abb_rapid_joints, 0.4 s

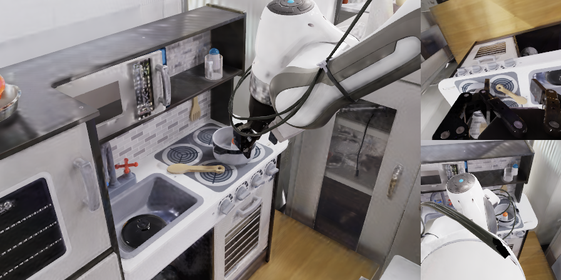R joints -9 -17 3 -148 -15 143 18, 475 -75 256, 22 -19 -96, 28 95 -12, 68. Camera 82 531 737, 56 -63 -54, -75 -66 -1
MoveAbsJ [-9.1,-17.1,3.0,-147.7,-14.7,143.4,18.1], vmax, fine, tool0;
g_MoveTo 67.9;

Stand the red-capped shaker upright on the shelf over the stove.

MoveAbsJ [-13.1,-9.2,0.0,-147.0,-19.1,160.7,17.1], vmax, fine, tool0;
g_MoveTo 59.4;
